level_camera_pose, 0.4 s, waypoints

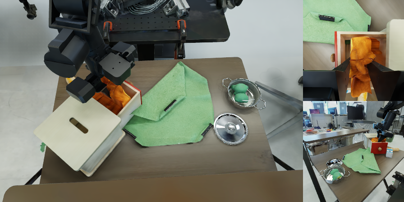R -99 463 267, 21 95 -23, -60 -6 -80, 25. Camera 563, 0 89 45, 100 0 0
R475616317521595477440494420025

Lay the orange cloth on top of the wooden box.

R476614317521595477440494420009
